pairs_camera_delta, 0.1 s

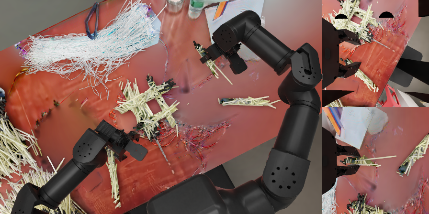R 207 -220 1241, -10 3 99, -82 57 -10, 32. L -126 166 1152, 13 25 96, -57 81 -13, 72. Camera 1264, 0 -17 -99

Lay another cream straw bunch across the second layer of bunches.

R: position x=+0 y=-1 z=-2 rotation rx=+0.0 ry=+0.0 rz=-0.1 grip=-32 | L: position x=-25 y=+28 z=-4 rotation rx=+1.6 ry=+0.0 rz=+12.2 grip=+1
